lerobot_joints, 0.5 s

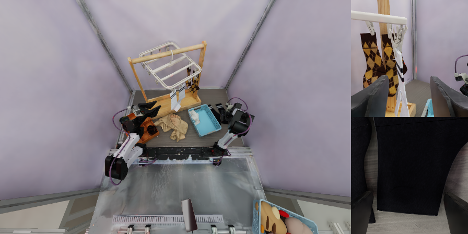R joints -31 100 55 -24 -10 -24, 302 -462 18, 39 -3 -92, -9 -100 0, 74. L joints -12 46 24 63 33 -25, 237 144 393, 50 -67 54, -80 -60 0, 42. Camera -188 4 950, 50 2 -86, -1 -100 -3
{"right_j1.pos": -30.8, "right_j2.pos": 100.4, "right_j3.pos": 55.5, "right_j4.pos": -24.2, "right_j5.pos": -9.7, "right_j6.pos": -23.5, "right_grip.pos": 84, "left_j1.pos": -12.0, "left_j2.pos": 46.3, "left_j3.pos": 23.5, "left_j4.pos": 63.1, "left_j5.pos": 33.5, "left_j6.pos": -24.6, "left_grip.pos": 48}

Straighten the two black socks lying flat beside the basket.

{"right_j1.pos": -31.2, "right_j2.pos": 97.9, "right_j3.pos": 59.1, "right_j4.pos": -30.5, "right_j5.pos": -10.0, "right_j6.pos": -24.2, "right_grip.pos": 85, "left_j1.pos": -12.0, "left_j2.pos": 46.3, "left_j3.pos": 23.5, "left_j4.pos": 63.1, "left_j5.pos": 33.5, "left_j6.pos": -24.6, "left_grip.pos": 48}
